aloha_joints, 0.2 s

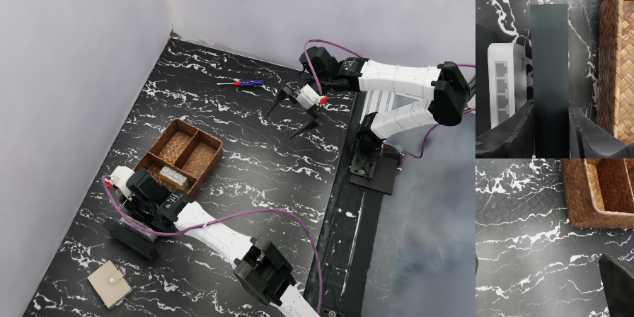R joints -9 58 37 -24 -63 -67, 270 -209 180, 46 83 -33, 86 -31 41, 90. L joints -20 133 117 -29 -6 -5, 568 121 107, 69 -14 -71, -19 -98 1, 23. Camera 193 420 1166, 14 -44 -89, -95 -31 0
[-0.352, 2.316, 2.046, -0.512, -0.111, -0.092, 0.26, -0.149, 1.017, 0.646, -0.416, -1.107, -1.167, 1.00]

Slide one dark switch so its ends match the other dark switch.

[-0.354, 2.322, 1.991, -0.463, -0.116, -0.094, 0.00, -0.149, 1.017, 0.646, -0.416, -1.107, -1.167, 1.00]
